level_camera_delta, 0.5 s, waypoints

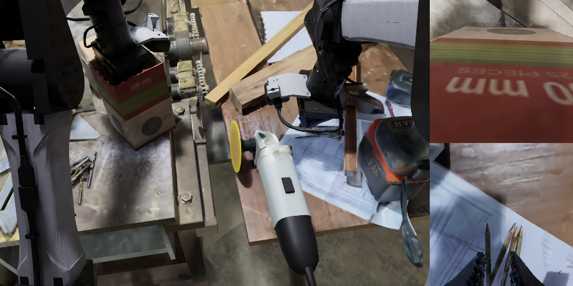R 151 520 483, -15 98 10, 2 -10 99, 22. L -200 460 549, 0 100 2, 64 1 -77, 10. Camera 567, -4 77 64, 100 6 0

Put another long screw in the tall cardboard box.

R500503496498500500499 L500501491496500500490
